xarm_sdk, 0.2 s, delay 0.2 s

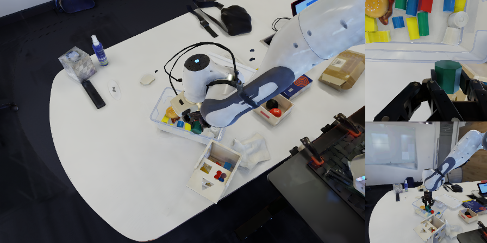R 489 390 180, -2 -4 -100, -79 -62 4, 39. Camera 122 690 968, 45 -28 -85, -55 -84 -1
arm.set_servo_cartesian([489.3, 390.0, 180.0, 177.7, -1.1, -51.9])
arm.set_gripper_position(376)

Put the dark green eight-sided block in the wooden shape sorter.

arm.set_servo_cartesian([427.3, 379.7, 188.4, 177.5, -2.2, -56.1])
arm.set_gripper_position(1)
